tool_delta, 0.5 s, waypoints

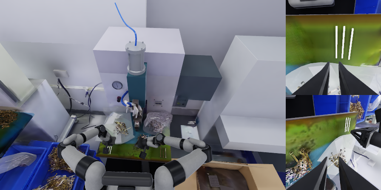R -50 1043 458, -66 74 12, -74 -67 6, 20. L -276 1143 508, 1 100 0, -100 1 9, 16. Camera 1201, 0 72 69, 100 0 0

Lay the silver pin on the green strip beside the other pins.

R500500500501500500501 L502502497499500499501
